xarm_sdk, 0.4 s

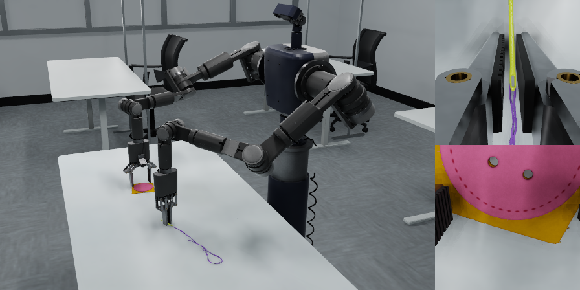R 619 -177 9, 0 1 -100, 98 18 0, 73. L 595 183 15, 1 0 -100, -92 -40 -1, 7. Camera 943 1677 864, -32 -88 -34, -94 34 0
right.set_servo_cartesian([619.1, -176.6, 9.3, -179.8, -0.4, 100.1])
right.set_gripper_position(826)
left.set_servo_cartesian([594.9, 183.3, 15.3, -179.5, 0.1, -66.3])
left.set_gripper_position(79)

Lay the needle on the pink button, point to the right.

right.set_servo_cartesian([594.4, -212.1, 41.4, -179.9, -0.4, 100.1])
right.set_gripper_position(850)
left.set_servo_cartesian([593.8, 175.9, 24.7, -179.6, 0.1, -66.2])
left.set_gripper_position(0)
